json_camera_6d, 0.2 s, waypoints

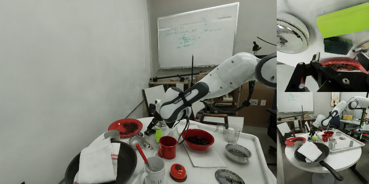R 80 247 862, -39 77 51, -53 27 -80, 81. Camera 497, -7 -97 -24
{"arm": {"position": [0.080, 0.247, 0.862], "rotation": [0.757, 0.581, -0.299, -0.527, 0.272, -0.805], "gripper": 0.081}}

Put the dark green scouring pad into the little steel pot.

{"arm": {"position": [0.078, 0.270, 0.868], "rotation": [0.759, 0.575, -0.307, -0.531, 0.272, -0.803], "gripper": 0.082}}
